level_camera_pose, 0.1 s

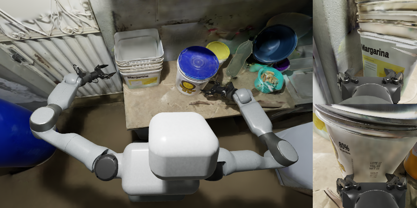R 375 1024 586, -50 64 58, 71 -8 70, 89. L -315 959 687, 67 38 64, 69 0 -72, 89. Camera 1126, 1 92 39, 100 -1 0
R594756397450564558571492570089 L421740422567538564569500428089

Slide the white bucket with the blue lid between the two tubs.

R586755403448560561573494568089
